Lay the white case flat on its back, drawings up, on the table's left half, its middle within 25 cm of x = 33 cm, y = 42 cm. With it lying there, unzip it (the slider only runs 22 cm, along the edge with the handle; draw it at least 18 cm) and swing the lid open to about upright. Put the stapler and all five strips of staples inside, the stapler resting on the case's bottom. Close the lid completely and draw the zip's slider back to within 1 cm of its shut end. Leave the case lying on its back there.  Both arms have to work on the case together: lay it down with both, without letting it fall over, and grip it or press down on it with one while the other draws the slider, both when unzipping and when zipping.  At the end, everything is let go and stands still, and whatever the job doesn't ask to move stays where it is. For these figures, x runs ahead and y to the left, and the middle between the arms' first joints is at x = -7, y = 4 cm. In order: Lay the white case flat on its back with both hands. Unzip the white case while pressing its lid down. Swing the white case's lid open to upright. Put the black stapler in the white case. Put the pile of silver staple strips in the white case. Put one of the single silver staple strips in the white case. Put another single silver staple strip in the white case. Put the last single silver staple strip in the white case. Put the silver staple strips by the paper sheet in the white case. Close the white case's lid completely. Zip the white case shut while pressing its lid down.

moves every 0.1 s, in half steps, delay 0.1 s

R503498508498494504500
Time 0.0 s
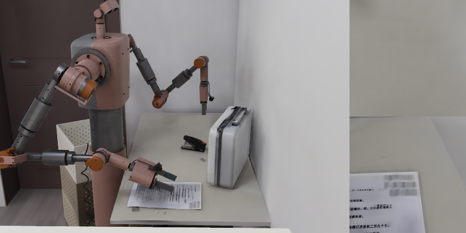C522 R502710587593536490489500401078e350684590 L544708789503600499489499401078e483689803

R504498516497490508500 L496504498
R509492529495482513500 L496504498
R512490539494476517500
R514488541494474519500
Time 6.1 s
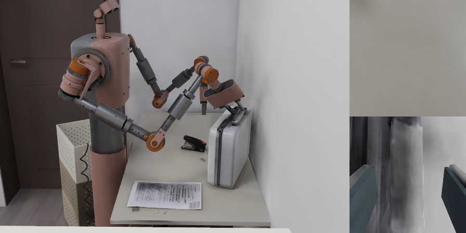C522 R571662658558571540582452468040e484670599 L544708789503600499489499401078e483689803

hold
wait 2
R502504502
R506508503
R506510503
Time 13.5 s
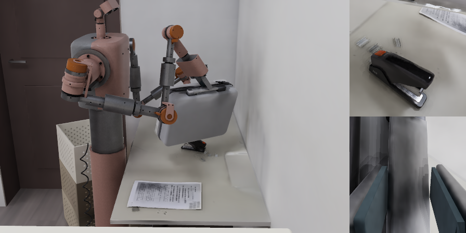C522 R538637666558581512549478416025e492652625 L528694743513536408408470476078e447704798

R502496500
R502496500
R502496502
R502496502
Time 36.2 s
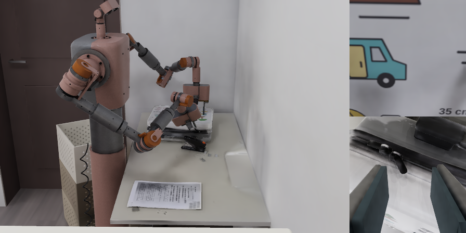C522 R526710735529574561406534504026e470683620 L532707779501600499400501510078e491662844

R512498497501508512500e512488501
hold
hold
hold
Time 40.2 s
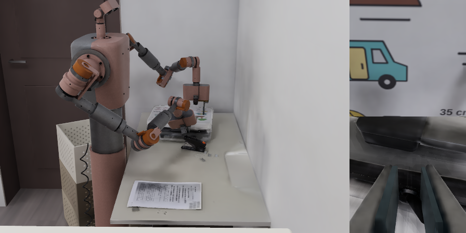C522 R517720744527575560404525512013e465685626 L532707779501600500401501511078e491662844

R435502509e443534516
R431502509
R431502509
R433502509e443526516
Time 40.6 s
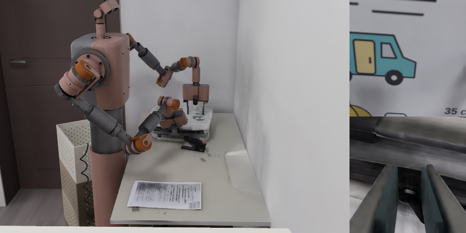C522 R505720745527575560404524514013e456691628 L531707779500600499401500510078e491662844

R433504509e434528521 L502512502
R435502509 L500514502
R437500508 L498506502
R444502506e453516511
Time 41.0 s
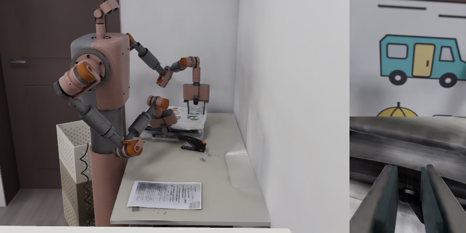C522 R494720747527575560404524512013e447695631 L532707779501600499400501510078e491662844

R450502505e459514510
R464502504
R478502502
R490500501
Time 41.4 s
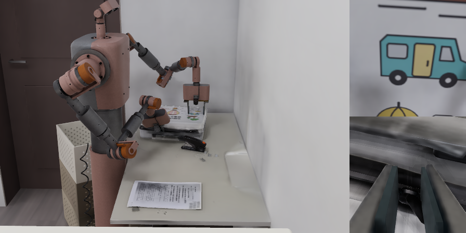C522 R484720748526575560404524512013e439698632 L532707779501600499400501510078e491662844

R496500498
R498500498500498502514
R496502500500498502513
hold
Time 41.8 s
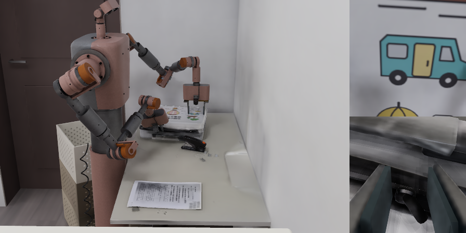C522 R482720748525576561403523511024e439698632 L532707779501600499400501510078e491662844

hold
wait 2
R497490492
R494480484
R498474480500494496500e476506502
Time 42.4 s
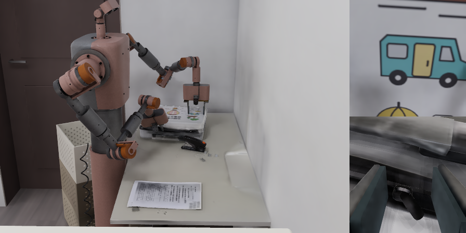C522 R481719747525576561403523510027e439698632 L532707779501600499400501510078e491662844

R504474478497488492500e486506499
R512482483497482488500
R523490490496474482500
R527494491496474482500
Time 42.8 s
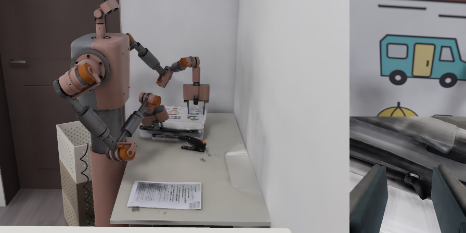C522 R482714743523575562405531498027e440698630 L532707779501600499400501510078e491662844

R527492491496474482500
R527494489494472482500e565478469
R527494489494472482500e565476469
R529494489494472481500
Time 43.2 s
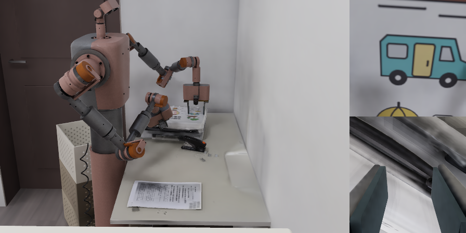C522 R488712742520574564413543477027e451695624 L532707779501600499400501510078e491662844

R529494491494474482500
R527494491494474482500
R527494491494472482500
R527494491496472482500
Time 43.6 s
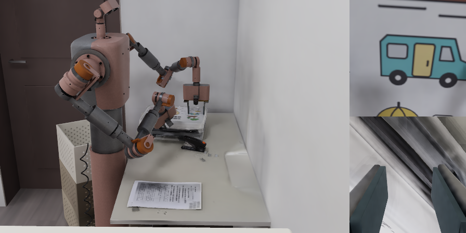C522 R493711740517574565427553458027e461690619 L532707779501600499400501510078e491662844

R529494489496474482500
R527494489494474482500
R527494491494474482500e523482494
R527494491494474482500e518486496
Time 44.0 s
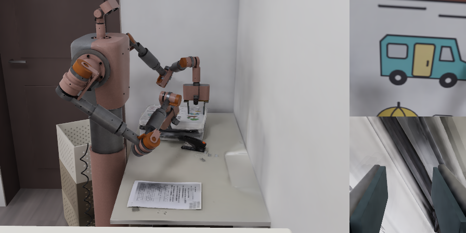C522 R499710738513575565446561441027e469685616 L532707779501600499400501510078e491662844

R527494491494474482500
R527492491496474482500
R525494489497476486500
R515496492497486492500e501498506
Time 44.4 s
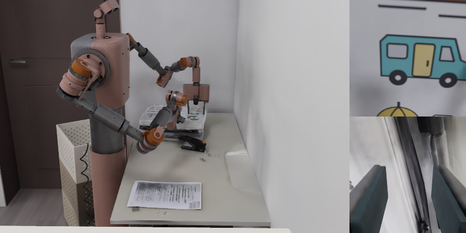C522 R504708737510575565468564430027e473682615 L532707779501600499400501510078e491662844

R514498495497488492500e493504511
R512498497497486492500
R514496497497488492500
R512496497497488492500
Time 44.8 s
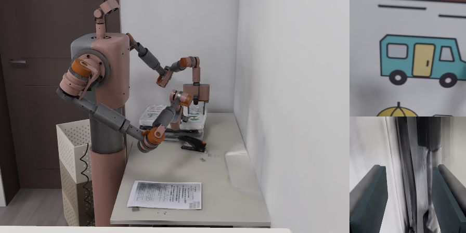C522 R507708735508576564480564426027e474681615 L532707779501600499400501510078e491662844

R508498497500494496500e495504507
R508498497500494496500e491506509
R508496499499490494500
R506498499500494496500
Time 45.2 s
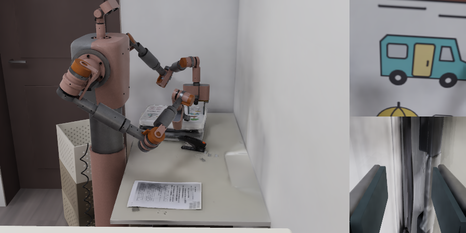C522 R509708735507577564489564424027e475680615 L532707779501600499400501510078e491662844

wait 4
L498504500
L500506498
L500506498
L498506500
L500508500
L500508500
L500506500
L500506500
L500500500
hold
L498494500
L498492498
L500496498
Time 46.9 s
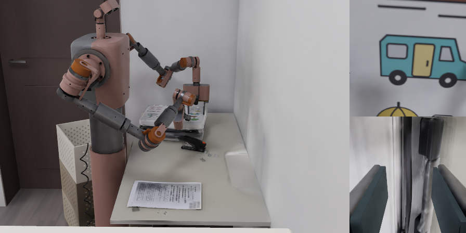C522 R509708734507577564491564424027e475680615 L532707779501600499400501510078e491662844

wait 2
Re500498502
R496502500500504504500e498502502
R488502503501510508500e494504505
R484504504501514512500e490508505
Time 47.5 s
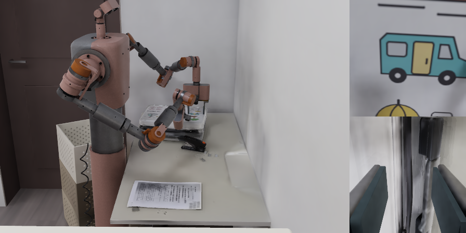C522 R509708735507577564487564424027e475680616 L532707779501600500401501510078e491662844

R479506506502518516500e487512507
R477508506502522520500e483514510
R473506507502524522500e479516510
R469506507502528524500e477518510
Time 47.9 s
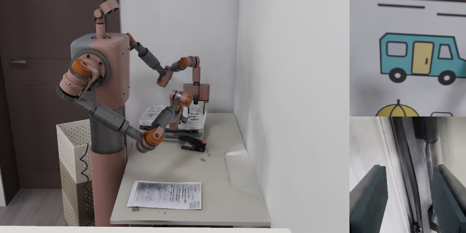C522 R504709736506577564467562429027e472683617 L532707779501600500400501510078e491662844

R467506509503530526500e475518511
R465506510503532526500e473520511
R465504510505536528500e471520511
R463504510505536530500e469520509
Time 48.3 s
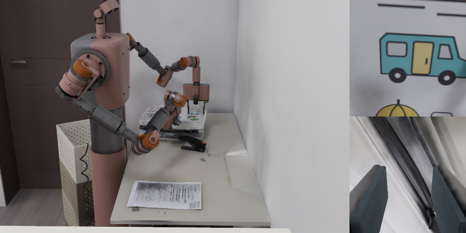C522 R498710737507577564438553442027e467686619 L532707779501600500400501510078e491662844

R465504510505536530500e469520511
R465500510505536530500e467518513
R467498507505536530500e467518513
R469498507505536530500e469516511
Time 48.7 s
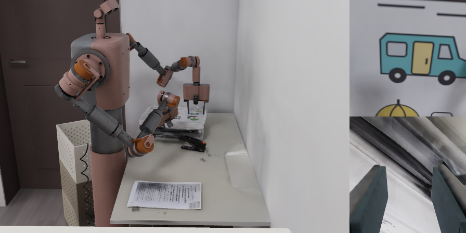C522 R490711739507576564414537466027e460690621 L532707779501600500400501510078e491662844

R471498507505534528500e471516511
R473498507505532526500e471514509
R475496507507532525500e473514509
R478496504506528523500e473512507
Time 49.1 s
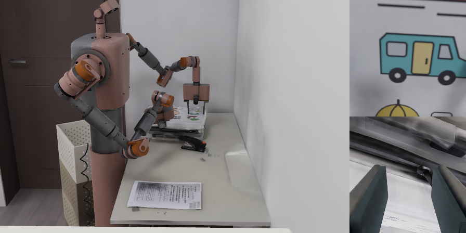C522 R485711740508576565403520488027e455693623 L532707779501600500400501510078e491662844

R482496504504524520500e477510508
R484496504504522516500e481508508
R486496501503518514500e484506506
R490496501501512510500e488504505
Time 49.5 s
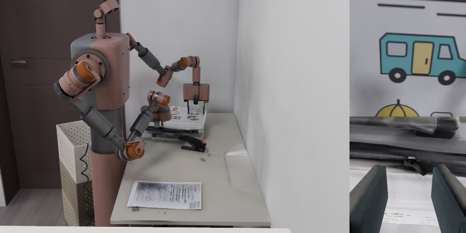C522 R481710741509574566401503511027e450695625 L532707779501600500400501510078e491662844

R494498501500506504500e494502505
Re498502500
hold
hold
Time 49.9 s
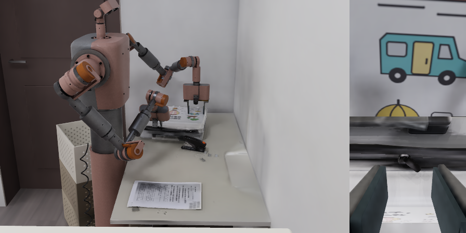C522 R480709741510574566401500515027e448696626 L532707779501600500400501510078e491662844

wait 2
R500500500500500500506 L500502500
R502500500500500500506 L500504500
Re462510522
Re453512529 L500502500
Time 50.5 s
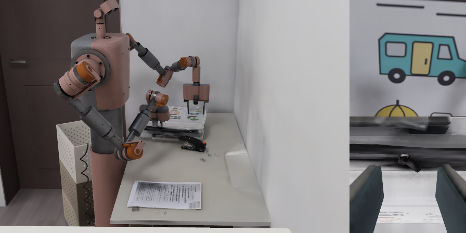C522 R480709741510574566401500514032e448696626 L532707779501600500400501510078e491662844

R496500502 L500504500
hold
hold
Re466506522
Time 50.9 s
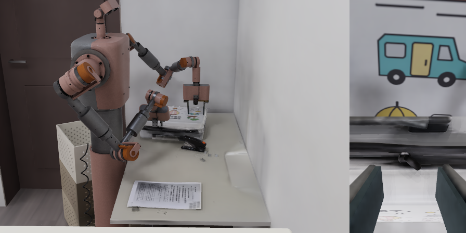C522 R480709741510574566401500515032e443697628 L532707779501600500400501510078e491662844

Re470506519
hold
hold
hold
